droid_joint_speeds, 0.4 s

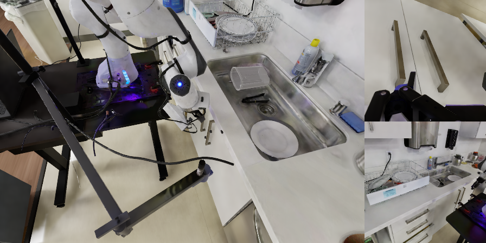R joints -92 36 34 -141 20 161 -104, 297 308 -33, -36 30 -89, -88 -41 22, 88. Camera 861 95 655, -60 16 -78, 26 97 0

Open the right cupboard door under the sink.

[-0.47, 0.49, 0.25, 0.07, 0.03, 0.32, -0.48, 0.00]
